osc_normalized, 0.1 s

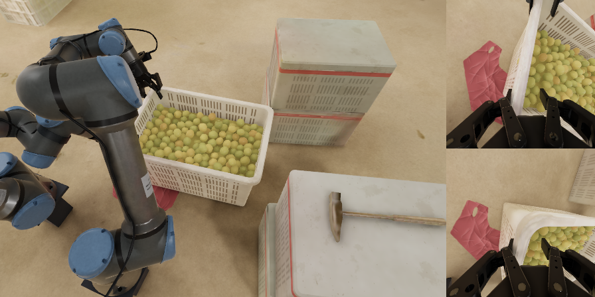R 551 106 279, -1 -47 -89, 51 -76 40, 57. L 340 31 285, 51 -11 -85, 51 -76 40, 57. Camera 42 -585 1073, 48 32 -82, 56 -83 0

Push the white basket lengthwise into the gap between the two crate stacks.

[0.002, -0.004, 0.002, 0.000, 0.000, 0.000, -0.29, 0.001, -0.003, 0.004, 0.000, 0.000, 0.000, -0.28]
